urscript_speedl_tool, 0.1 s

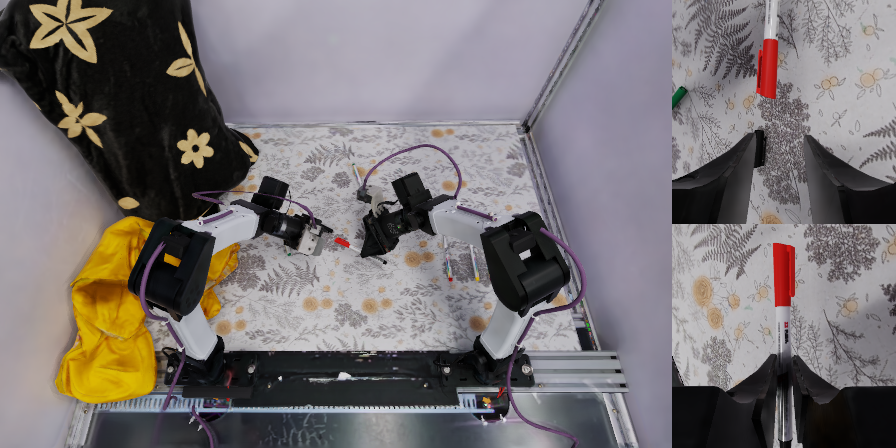R 57 899 444, -77 64 2, 42 48 77, 10. L -52 897 478, 82 58 -3, -36 47 -81, 34. Camera 972, -1 87 50, 100 2 0

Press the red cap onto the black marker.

speedl(in_tool([-0.101, 0.182, -0.190, -1.16, 0.35, 0.53]), a=5) # right
rq_move(254) # right
speedl(in_tool([-0.126, -0.113, 0.027, -0.89, -0.12, -0.72]), a=5) # left
rq_move(149) # left
